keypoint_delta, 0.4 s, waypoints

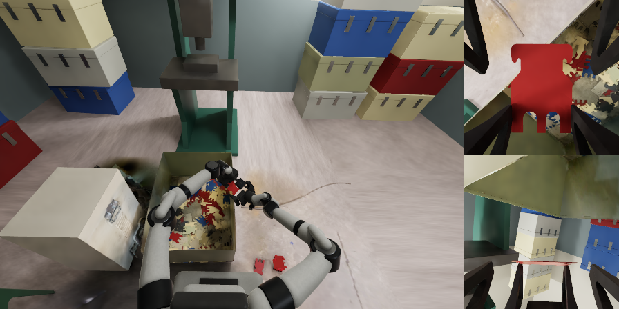R 49 863 565, -65 36 67, -66 15 -73, 88. L 11 847 594, 12 99 8, -66 14 -74, 53. Camera 1349, 2 72 69, 100 -3 0

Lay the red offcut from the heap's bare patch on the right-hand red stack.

R500500500503499503497500497 L507499493508498510493500495
